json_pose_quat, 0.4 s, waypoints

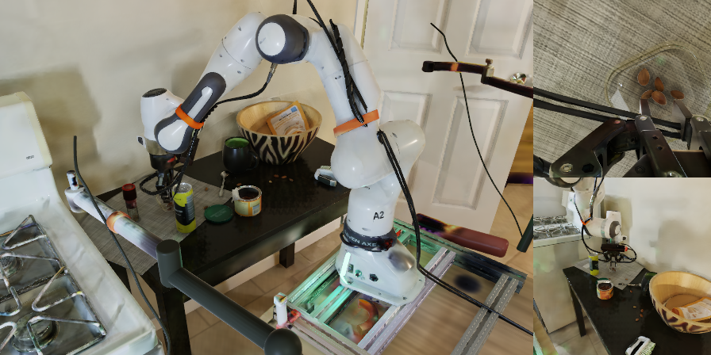R 616 150 41, 0 0 -100, -65 76 0, 27. Camera -426 849 859, 57 -63 -52, -74 -67 0
{"arm": {"position": [0.616, 0.150, 0.041], "rotation": [0.002, -0.345, 0.939, -0.001], "gripper": 0.027}}

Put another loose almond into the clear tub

{"arm": {"position": [0.595, 0.118, 0.079], "rotation": [0.000, -0.346, 0.938, 0.000], "gripper": 0.026}}
